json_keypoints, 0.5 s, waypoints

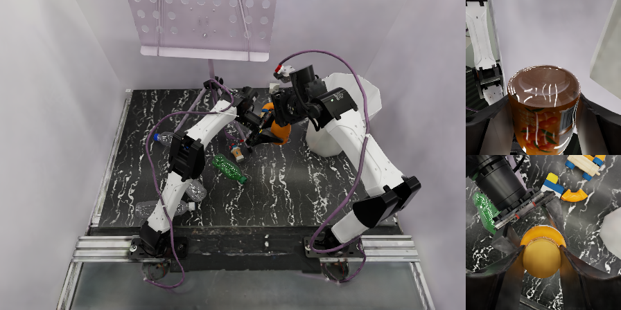R 341 -118 309, 62 31 -72, 44 -90 -1, 38. L 329 -128 230, -47 -83 -31, 88 -48 -6, 61. Camera -182 25 950, 51 2 -86, 0 -100 -2
{"right": {"points": [266.7, -155.4, 395.2, 328.6, -92.0, 309.3, 354.1, -143.8, 308.8]}, "left": {"points": [385.1, -28.9, 267.8, 364.5, -147.4, 227.8, 293.0, -108.6, 232.7]}}

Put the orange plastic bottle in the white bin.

{"right": {"points": [267.1, -155.9, 394.5, 335.7, -109.5, 307.1, 344.7, -127.3, 307.0]}, "left": {"points": [385.3, -29.0, 268.7, 378.1, -155.1, 228.7, 279.4, -101.3, 235.3]}}
